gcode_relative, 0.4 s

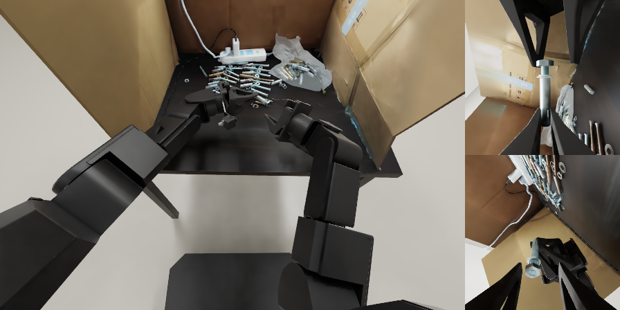R 602 -79 139, 79 56 -25, -52 39 -76, 40. L 654 -38 131, 20 -98 7, -22 -11 -97, 10. Base. Camera 220 25 555, 50 0 -87, -1 -100 0

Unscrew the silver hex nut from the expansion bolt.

T1 G91 G1 X2.3 Y-1.0 Z5.5 A-0.1 B-0.7 C-0.3 S40.2
T2 G91 G1 X0.0 Y0.0 Z0.0 A0.0 B0.0 C0.0 S0.0
